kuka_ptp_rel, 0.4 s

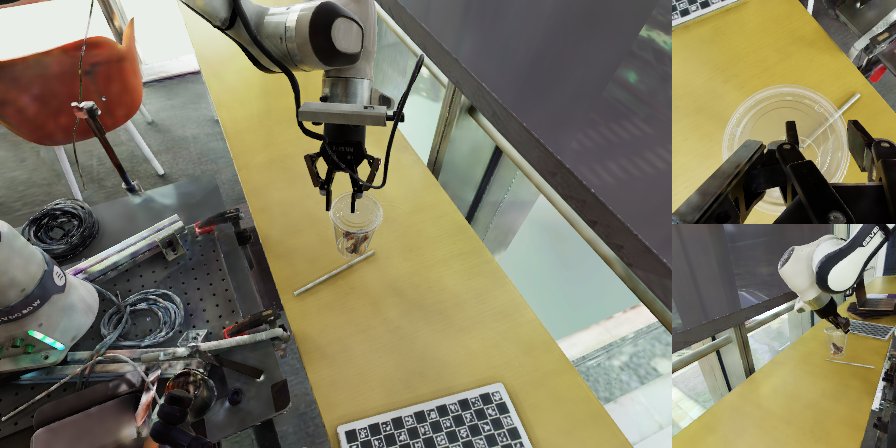R joints 9 27 2 -108 -33 106 -29, 531 -20 177, -26 -59 -76, -87 49 -8, 43. Camera 356 -457 756, 21 56 -80, 94 -35 0

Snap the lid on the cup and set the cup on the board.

PTP_REL {A1 -3.33, A2 0.03, A3 -2.20, A4 0.12, A5 0.74, A6 0.25, A7 -0.75}
GRIP(3.6)
